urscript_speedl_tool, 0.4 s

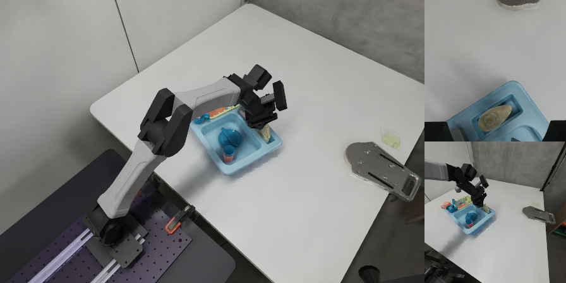R 167 725 540, 61 79 9, 1 11 -99, 36. Camera 897, 0 84 54, 100 0 0

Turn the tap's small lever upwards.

speedl(in_tool([-0.034, -0.025, 0.012, 0.34, -0.22, 0.56]), a=5)
rq_move(148)
